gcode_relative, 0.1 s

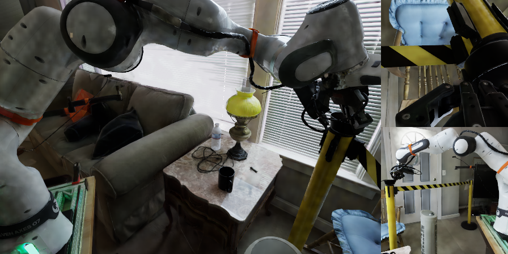R 860 -220 497, 54 -14 -83, 52 83 20, 7. Camera 263 -466 733, 34 83 -45, 92 -39 -1

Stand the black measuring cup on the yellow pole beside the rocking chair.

G91 G1 X0.1 Y-0.4 Z0.0 A0.0 B0.0 C0.0 S0.0
